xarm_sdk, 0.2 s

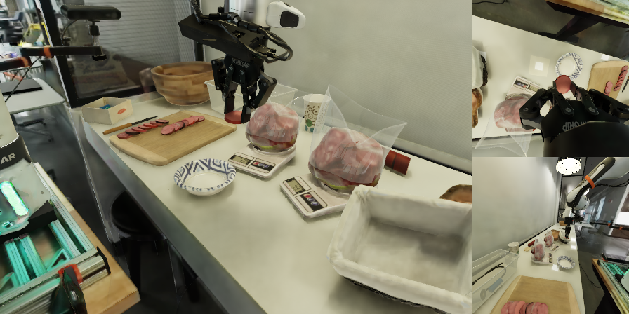R 388 -245 212, -2 19 -98, -10 98 19, 41. Camera 1 -667 416, 59 66 -47, 73 -68 -3
arm.set_servo_cartesian([387.7, -245.1, 211.5, 168.8, 0.1, -174.0])
arm.set_gripper_position(398)

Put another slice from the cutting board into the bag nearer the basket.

arm.set_servo_cartesian([445.1, -319.2, 228.3, 165.0, -0.1, -172.5])
arm.set_gripper_position(10)
